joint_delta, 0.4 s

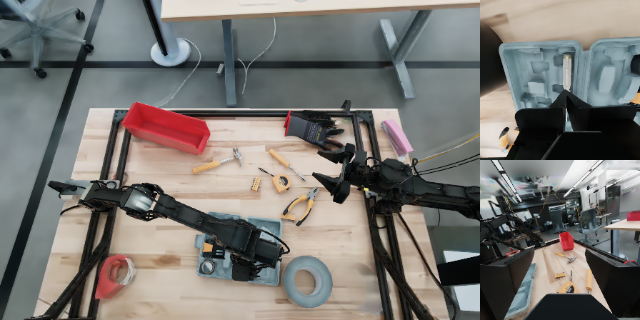R joints -7 2 0 4 11 14, 65 -228 209, 32 95 5, 92 -30 -25, 80. L joints -18 144 126 -66 -1 77, -162 -24 36, -2 -11 -99, 10 99 -11, 0. Camera -309 -19 1014, 43 2 -90, 1 -100 -2

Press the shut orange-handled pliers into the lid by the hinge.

L499501554443500499550
